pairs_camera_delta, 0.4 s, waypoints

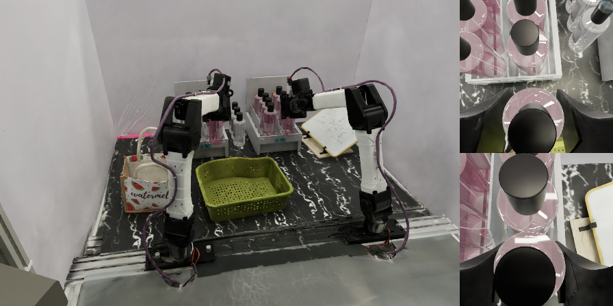R 257 -164 1395, -13 -8 99, 99 -8 12, 51. L -56 -135 1254, -12 -2 99, 99 -7 12, 50. Camera 776, 0 -84 -54

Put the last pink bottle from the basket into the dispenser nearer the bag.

R: position x=-1 y=+14 z=-1 rotation rx=-2.7 ry=+0.0 rz=-1.0 grip=-41 | L: position x=+0 y=-1 z=+0 rotation rx=-0.6 ry=-0.1 rz=+0.4 grip=-41
